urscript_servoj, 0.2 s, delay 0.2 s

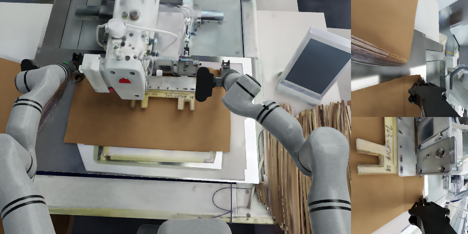R joints 80 97 -140 -40 -125 -49 144, 617 -103 55, 63 0 -78, 78 -1 63, 9. L joints -59 -76 134 26 83 39 -259, 623 386 56, 63 -1 -78, 78 -1 63, 9. Camera 116 42 881, 36 2 -93, 4 -100 0
servoj([1.3950, 1.6928, -2.4445, -0.6929, -2.1785, -0.8530, 2.5210]) # right
rq_move(218) # right
servoj([-1.0264, -1.3323, 2.3311, 0.4560, 1.4462, 0.6789, -4.5224]) # left
rq_move(218) # left

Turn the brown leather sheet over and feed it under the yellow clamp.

servoj([1.3988, 1.6638, -2.4424, -0.7431, -2.1759, -0.8959, 2.5438]) # right
rq_move(100) # right
servoj([-1.0069, -1.2843, 2.3524, 0.5482, 1.4651, 0.6820, -4.5865]) # left
rq_move(100) # left
